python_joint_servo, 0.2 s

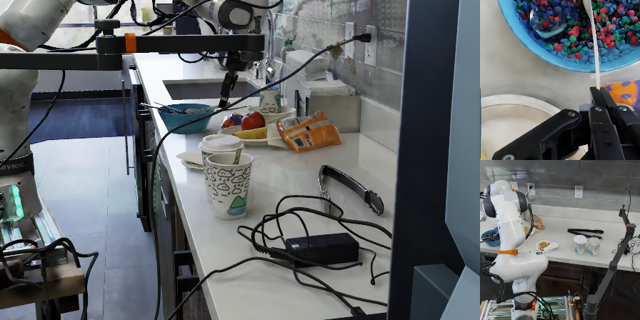R joints 18 41 -4 -72 16 101 43, 645 239 84, -26 17 -95, 55 84 -1, 4. Camera -111 -1482 424, 41 87 -26, 90 -43 -1
arm.servo_j([0.314, 0.715, -0.066, -1.258, 0.275, 1.761, 0.757])
arm.gripper.move(0.004)

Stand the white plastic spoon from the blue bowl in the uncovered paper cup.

arm.servo_j([0.312, 0.697, -0.068, -1.214, 0.271, 1.701, 0.770])
arm.gripper.move(0.000)
